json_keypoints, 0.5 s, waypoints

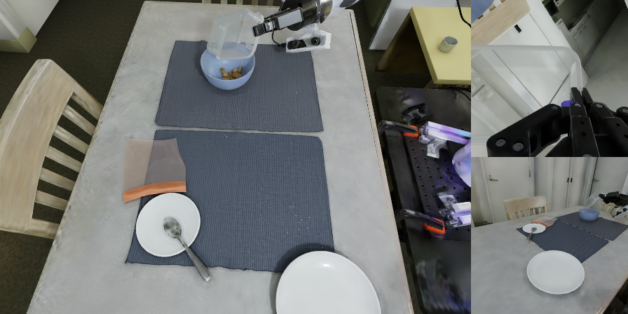R 549 -229 200, 69 71 13, -63 50 59, 5. Camera 560 297 595, 4 -46 -89, -100 -7 0
{"arm": {"points": [465.8, -314.4, 183.9, 556.4, -235.3, 192.6, 540.9, -222.9, 207.0]}}

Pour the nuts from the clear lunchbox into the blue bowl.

{"arm": {"points": [464.8, -313.7, 186.7, 554.2, -233.6, 195.8, 541.4, -223.3, 207.8]}}
